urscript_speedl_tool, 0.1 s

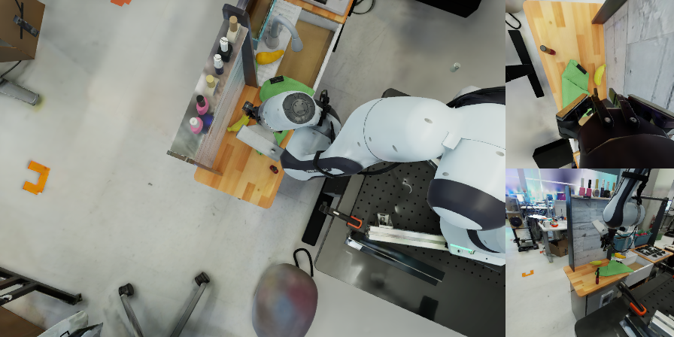R 11 1091 208, -26 96 11, -84 -28 46, 29. Camera 1259, 0 100 5, 100 0 0

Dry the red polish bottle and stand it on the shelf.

speedl(in_tool([-0.013, -0.009, 0.150, 0.00, 0.00, 0.00]), a=5)
rq_move(169)
